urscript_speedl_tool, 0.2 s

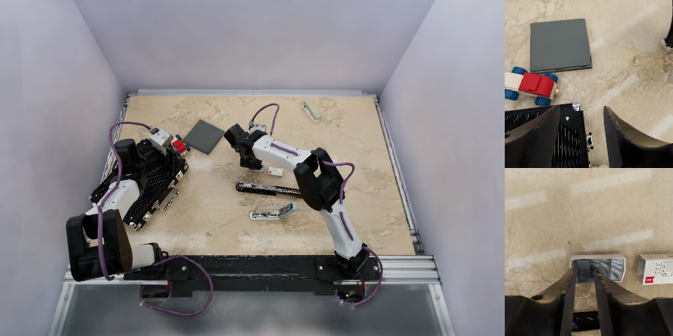R 5 930 513, 12 89 45, 98 -2 -21, 19. L -259 826 491, 56 39 73, 79 -1 -61, 49. Camera 957, 0 88 47, 100 0 0

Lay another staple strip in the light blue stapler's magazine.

speedl(in_tool([-0.001, 0.001, 0.003, -0.02, -0.02, -0.01]), a=5) # right
rq_move(197) # right
speedl(in_tool([0.000, 0.000, 0.000, 0.00, 0.00, 0.00]), a=5) # left
rq_move(111) # left
